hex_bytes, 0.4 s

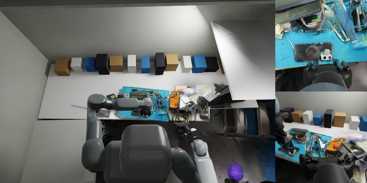R 299 1175 274, -25 57 78, 95 2 30, 89. L 51 1318 318, -1 100 0, 98 1 -19, 50. Camera 1382, -1 92 39, 100 1 0

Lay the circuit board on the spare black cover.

8008008008008008000009DD4347C681880B9995CC
